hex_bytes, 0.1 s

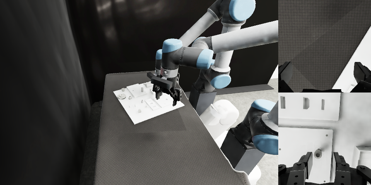R 137 633 902, 0 100 0, -49 0 87, 30. L 131 488 617, 0 100 0, -81 0 59, 85. Camera 696, 0 57 82, 100 1 0

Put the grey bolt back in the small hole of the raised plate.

801802805800800800A4A800800800800800800009
